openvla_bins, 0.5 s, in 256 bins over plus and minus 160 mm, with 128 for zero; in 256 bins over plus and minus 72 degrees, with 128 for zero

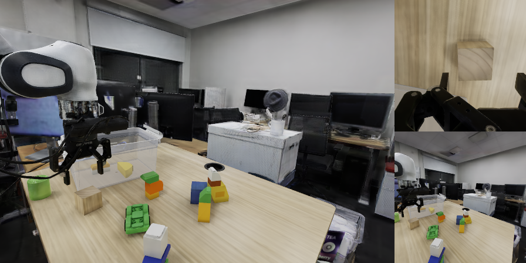R -313 130 531, -5 97 22, -61 14 -78, 82. Camera 356, 5 -97 -23

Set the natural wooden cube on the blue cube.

128 128 128 128 128 128 237
